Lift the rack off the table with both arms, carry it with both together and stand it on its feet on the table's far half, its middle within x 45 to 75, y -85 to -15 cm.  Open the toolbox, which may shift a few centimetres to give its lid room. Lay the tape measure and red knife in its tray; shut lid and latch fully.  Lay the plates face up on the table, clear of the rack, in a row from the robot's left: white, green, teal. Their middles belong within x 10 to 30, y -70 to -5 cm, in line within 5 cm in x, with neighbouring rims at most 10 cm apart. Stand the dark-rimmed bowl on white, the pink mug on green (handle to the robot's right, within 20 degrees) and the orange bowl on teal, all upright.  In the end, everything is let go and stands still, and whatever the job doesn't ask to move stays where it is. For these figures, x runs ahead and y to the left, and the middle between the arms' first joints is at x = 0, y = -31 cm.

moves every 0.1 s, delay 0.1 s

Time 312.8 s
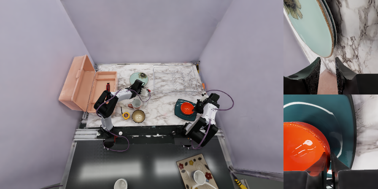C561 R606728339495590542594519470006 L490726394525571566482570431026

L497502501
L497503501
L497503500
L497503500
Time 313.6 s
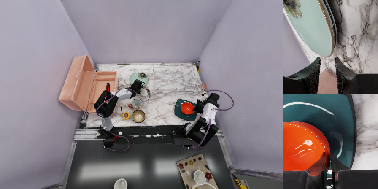C561 R606728339495590542594519470006 L489726395524571566481570431026

L500502499
hold
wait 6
R501500500500500499523 L500502501
R501500500500500499523 L501504504
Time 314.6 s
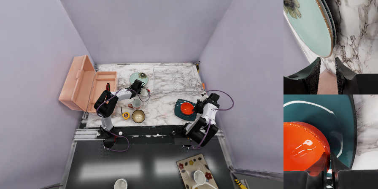C561 R605728338495591542594519470006 L489726395524571566481570431026

R501499500500500499521 L502505506
L503505508
L505501510
L507496513503500498500
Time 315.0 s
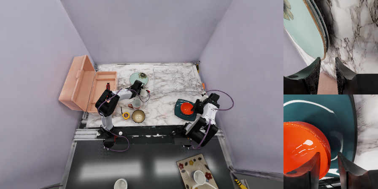C561 R605728338495591542594519470028 L488731395523574564480567429026

R503492500 L508493515504500498500
R504484500 L509491517504500497500
R505476499 L509487516505500497500
R505473497 L509484515506500496500
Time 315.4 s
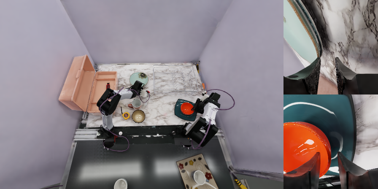C561 R606725339495590543594519471028 L488734395521575562479566428026

R503473494 L509483513506501497500
R501476493 L509484512505500497500
R499480493 L508485511505500497500
R497484493 L508485511505500497500
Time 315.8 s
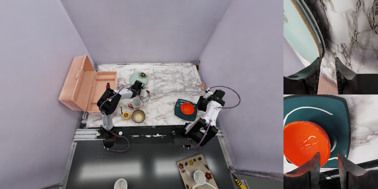C561 R608716340497590544594517471028 L488734396522574563479567428026

R497487494498500503500 L507486510504500497500
R497490495 L505490507503500498500
R498491496 L503495503
R497493497 L500499500
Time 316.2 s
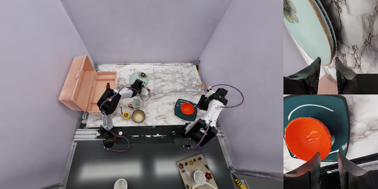C561 R608711339497590543594517471028 L490730399524571566481570431026

R498493497
R498493498
R498496498
R498499498
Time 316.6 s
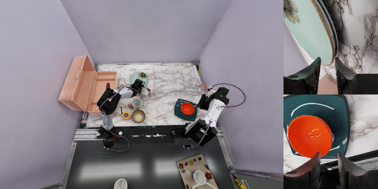C561 R608708338497590543594517471028 L490730399524571566481570431026

R498502498
R499502499
hold
hold
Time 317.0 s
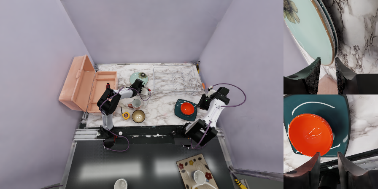C561 R608708338496591542594518471028 L490730399524571566481570431026

hold
hold
hold
hold
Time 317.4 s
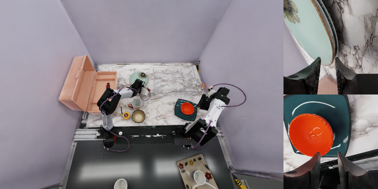C561 R608708338495591542594519471028 L490730399524571566481570431026

L500501501
L500502502
L501502503
L501503505
L502504506
L502504507
L502503507
L503500508
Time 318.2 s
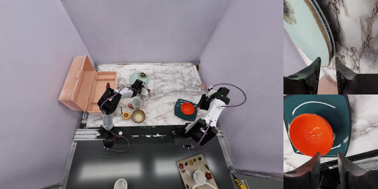C561 R608708338495591542594519471028 L490732399523572565481569430026

L503498508
L504497508
L504496507
L504496507
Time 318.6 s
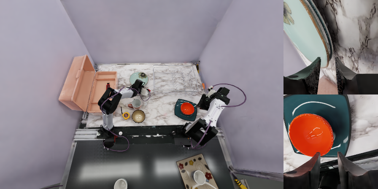C561 R608708338495591542594519471028 L490733399523573565481569430026

L503496507
L503496507
L502498504
L501499502
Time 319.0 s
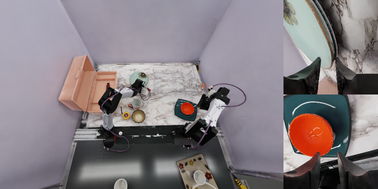C561 R608708338495591542594519471028 L490732401523572566481570431026

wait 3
L500502500
L500502501
L501503502
L501503503
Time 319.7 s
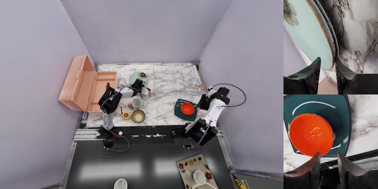C561 R608708338495591542594519471028 L491732401524572566481570431026

L501502504
L501503505
L501503505
L501504505
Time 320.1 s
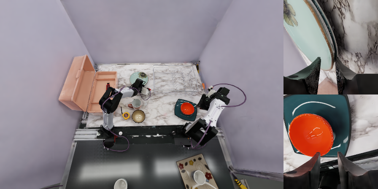C561 R608708338495591542594519471028 L491732402524571566481570431026

L501504503
L500504501
L499503500
L499504500
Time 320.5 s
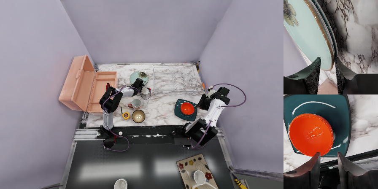C561 R608708338495591542594519471028 L491732403524571566481570431026

L499504500
L499504500
L499504499
L499504499
L499503498
L499503498
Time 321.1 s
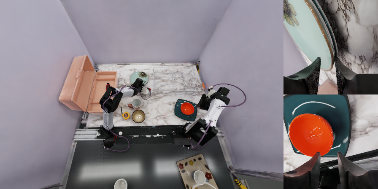C561 R608708338495591542594519471028 L492732403524571567481571432026

L499503498
L499503498
L499503498
L499503498499500501494
L499503499499500501494
L500502499499500501495
L500501500
L500501501
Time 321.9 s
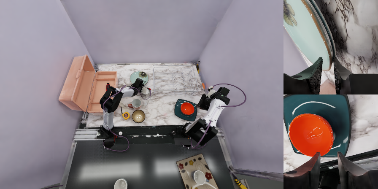C561 R608708338495591542594519471028 L492733403524571566481570432020

L500501501
L500502501
L500502501
L499502500
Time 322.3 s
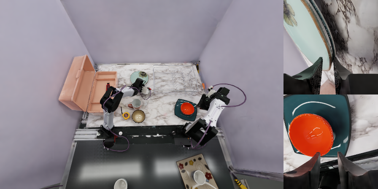C561 R608708338495591542594519471028 L492733404524571566481571432019

L499502500
L499502499499500500495
L499502499499500500495
L499502499
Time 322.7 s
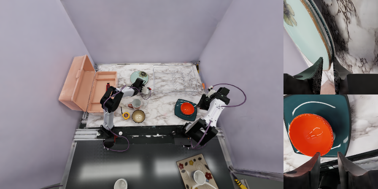C561 R608708338495591542594519471028 L492733404524571566481570432015

hold
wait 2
L499501499499500500494
L499501499499500500494
hold
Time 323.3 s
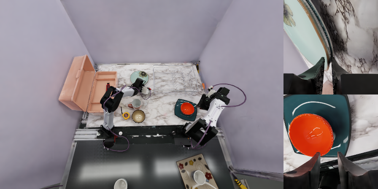C561 R608708338495591542594519471028 L492734404524571566481570431011

hold
hold
hold
L500499501501500500491
L500499501500500500491
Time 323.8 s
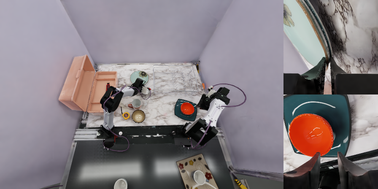C561 R608708338495591542594519471028 L492734404524572566481570431007

L500500500500500500495
L499500499500500500495
L499500499500500500495
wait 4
L499499497
L498497496
L498495493
L497493491
L496492489
L495491486
L496492487
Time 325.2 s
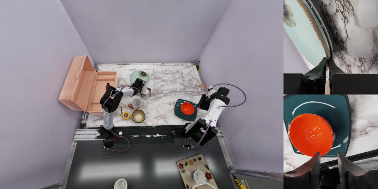C561 R608708338495591542594519471028 L491733403525571566480570431005

L496491487
L497491486
L497491487
L497493486
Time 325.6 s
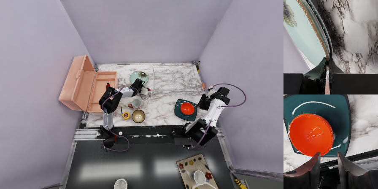C561 R608708338495591542594519471028 L491733402525571565480570431005

L498494486
L498494487
L499495488
L499495490
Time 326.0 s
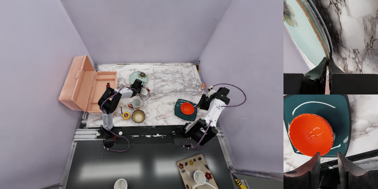C561 R608708338495591542594519471028 L490732400525571565480570432005

L500495490
L500495490
L500495490
L499495493500498500514
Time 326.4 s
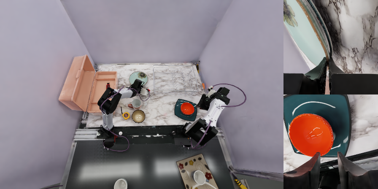C561 R608708338495591542594519471028 L489732400525571566480570431005

L499496495500498500506
L500497498
L502493502
L502495502
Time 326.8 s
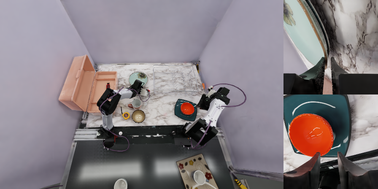C561 R608708338495591542594519471028 L489732398524572565482569430011

L502496503
L502496503
L502496503502501500507
L502496503501501500507
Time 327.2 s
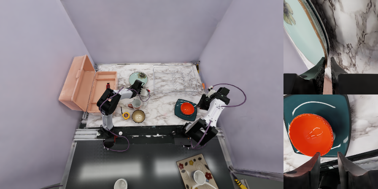C561 R608708338495591542594519471028 L489732398523572565482569430011

L502496503502501500506
L502496503
L503495504
L503496504
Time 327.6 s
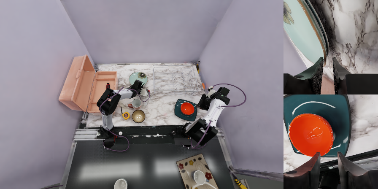C561 R608708338495591542594519471028 L489732397523573565481568430017

L502496504502501499509
L502496504502500499509
L502496503502500499506
L502496503
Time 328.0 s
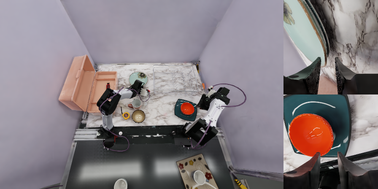C561 R608708338495591542594519471028 L489732397523572565481569430025

L502497502
L501498502
L501498501
hold
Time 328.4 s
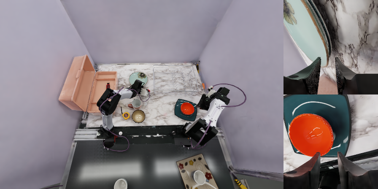C561 R608708338495591542594519471028 L489731398524572566481570431025

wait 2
L501498502
L501497504
L502496506
L502496508
L502499507
L500504506
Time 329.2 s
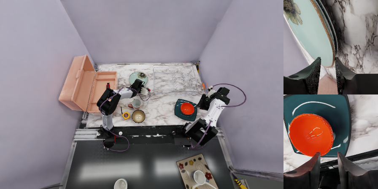C561 R608708338495591542594519471028 L490729400524570567482571432025

L500507505
L501507507
L502509507
L502509507
